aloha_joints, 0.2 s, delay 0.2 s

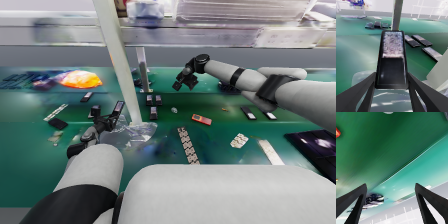R joints -61 16 -51 -69 -48 -4 -75, 671 -65 183, 37 -13 -92, 69 71 18, 79. L joints 31 34 35 -116 36 14 -38, 492 389 75, 93 -30 -22, -29 -95 9, 52. Torso joints 600. Base. Camera 65 59 566, 69 0 -72, 0 -100 1
[0.549, 0.601, 0.609, -2.030, 0.621, 0.240, -0.660, 0.58, -1.067, 0.280, -0.894, -1.206, -0.846, -0.063, -1.318, 0.88, 0.600, 0.000, 0.000, 0.000]

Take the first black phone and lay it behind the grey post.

[0.199, 0.625, 0.294, -1.887, 0.480, 0.581, -0.394, 0.37, -1.067, 0.280, -0.894, -1.206, -0.846, -0.063, -1.318, 0.90, 0.600, 0.000, 0.000, 0.000]
